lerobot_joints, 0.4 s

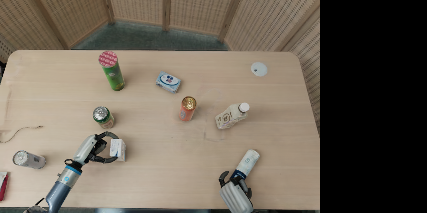R joints 6 -98 -11 -56 -106 81 -75, 271 -333 49, 45 -34 -82, 61 80 0, 85, tips -21 76 131, -34 149 139, -38 86 86, -50 82 73, -63 83 57. L joints -25 -110 -5 -54 90 65 -49, 370 121 95, 5 -98 -17, 100 5 0, 61, tips -2 84 129, 10 141 143, 18 81 83, 34 79 73, 50 86 61. Camera 216 -49 910, 37 1 -93, 3 -100 0
{"right_j1.pos": 5.8, "right_j2.pos": -97.6, "right_j3.pos": -11.4, "right_j4.pos": -55.9, "right_j5.pos": -105.6, "right_j6.pos": 81.2, "right_j7.pos": -75.1, "right_grip.pos": 81, "right_thumb_x.pos": -21.2, "right_thumb_y.pos": 76.0, "right_thumb_z.pos": 131.0, "right_index_x.pos": -34.4, "right_index_y.pos": 148.7, "right_index_z.pos": 138.7, "right_middle_x.pos": -37.9, "right_middle_y.pos": 86.1, "right_middle_z.pos": 86.4, "right_ring_x.pos": -49.5, "right_ring_y.pos": 82.5, "right_ring_z.pos": 72.7, "right_little_x.pos": -63.5, "right_little_y.pos": 83.2, "right_little_z.pos": 56.6, "left_j1.pos": -24.9, "left_j2.pos": -109.9, "left_j3.pos": -5.5, "left_j4.pos": -53.7, "left_j5.pos": 89.6, "left_j6.pos": 65.3, "left_j7.pos": -49.4, "left_grip.pos": 60, "left_thumb_x.pos": -1.9, "left_thumb_y.pos": 84.3, "left_thumb_z.pos": 128.9, "left_index_x.pos": 10.4, "left_index_y.pos": 140.7, "left_index_z.pos": 142.9, "left_middle_x.pos": 17.6, "left_middle_y.pos": 81.0, "left_middle_z.pos": 83.3, "left_ring_x.pos": 34.3, "left_ring_y.pos": 79.0, "left_ring_z.pos": 72.8, "left_little_x.pos": 50.1, "left_little_y.pos": 85.6, "left_little_z.pos": 61.1}

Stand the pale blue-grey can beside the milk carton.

{"right_j1.pos": 6.4, "right_j2.pos": -104.4, "right_j3.pos": -11.4, "right_j4.pos": -40.6, "right_j5.pos": -105.7, "right_j6.pos": 82.1, "right_j7.pos": -66.8, "right_grip.pos": 66, "right_thumb_x.pos": -20.3, "right_thumb_y.pos": 80.6, "right_thumb_z.pos": 128.6, "right_index_x.pos": -35.0, "right_index_y.pos": 142.8, "right_index_z.pos": 139.4, "right_middle_x.pos": -37.9, "right_middle_y.pos": 86.1, "right_middle_z.pos": 86.4, "right_ring_x.pos": -49.5, "right_ring_y.pos": 82.5, "right_ring_z.pos": 72.7, "right_little_x.pos": -63.5, "right_little_y.pos": 83.2, "right_little_z.pos": 56.6, "left_j1.pos": -24.9, "left_j2.pos": -111.5, "left_j3.pos": -4.9, "left_j4.pos": -50.7, "left_j5.pos": 90.0, "left_j6.pos": 65.9, "left_j7.pos": -50.9, "left_grip.pos": 78, "left_thumb_x.pos": -1.5, "left_thumb_y.pos": 80.0, "left_thumb_z.pos": 132.0, "left_index_x.pos": 9.8, "left_index_y.pos": 144.1, "left_index_z.pos": 142.6, "left_middle_x.pos": 17.6, "left_middle_y.pos": 81.0, "left_middle_z.pos": 83.3, "left_ring_x.pos": 34.3, "left_ring_y.pos": 79.0, "left_ring_z.pos": 72.8, "left_little_x.pos": 50.1, "left_little_y.pos": 85.6, "left_little_z.pos": 61.0}
